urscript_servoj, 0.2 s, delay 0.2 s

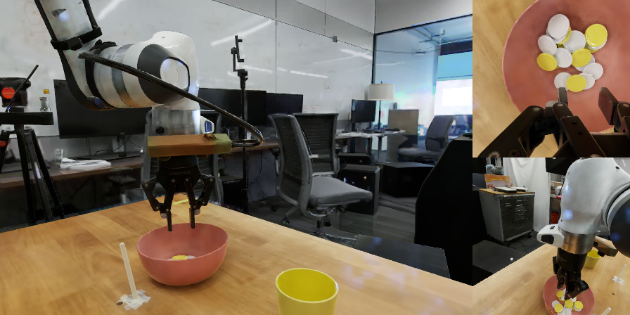R joints -7 26 21 -124 -18 147 -41, 541 144 89, 0 0 -100, -93 37 0, 40. Camera 270 -352 296, 63 76 -14, 77 -64 -2
servoj([-0.1293, 0.4452, 0.3731, -2.1720, -0.3097, 2.5686, -0.7160])
rq_move(139)

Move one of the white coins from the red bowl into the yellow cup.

servoj([-0.2002, 0.4447, 0.4042, -2.2868, -0.1896, 2.8099, -0.7012])
